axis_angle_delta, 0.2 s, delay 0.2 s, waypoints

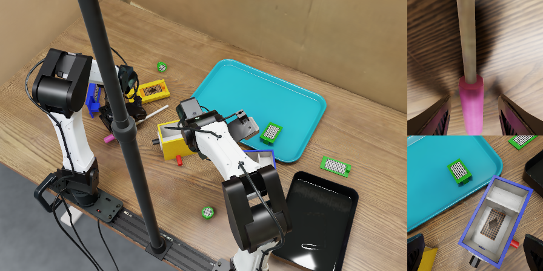R 278 -59 170, 61 -23 -76, -50 -85 -15, 90. L 219 325 16, -17 7 -98, -37 -93 0, 45. Camera -259 -285 1067, 48 29 -83, 51 -86 -1

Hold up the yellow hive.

right position: 0.1 3.4 -1.7; rotation: 0.52 0.80 -0.31 11.6
left position: 0.8 0.2 1.0; rotation: -0.14 -0.99 -0.01 1.6; gripper: 4.6
